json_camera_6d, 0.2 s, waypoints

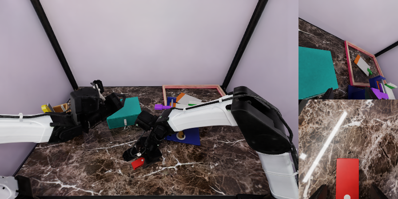R -32 263 560, -42 82 38, -49 -56 67, 58. L -126 -1 560, 41 -37 83, 72 -43 -55, 42. Camera 581, -1 -76 -65
{"right": {"position": [-0.032, 0.263, 0.560], "rotation": [-0.763, -0.096, -0.640, -0.488, -0.564, 0.666], "gripper": 0.058}, "left": {"position": [-0.126, -0.001, 0.560], "rotation": [-0.566, -0.820, -0.088, 0.716, -0.435, -0.547], "gripper": 0.042}}

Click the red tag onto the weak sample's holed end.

{"right": {"position": [-0.031, 0.265, 0.560], "rotation": [-0.768, -0.097, -0.633, -0.479, -0.569, 0.669], "gripper": 0.058}, "left": {"position": [-0.126, 0.000, 0.561], "rotation": [-0.565, -0.820, -0.093, 0.717, -0.432, -0.547], "gripper": 0.042}}
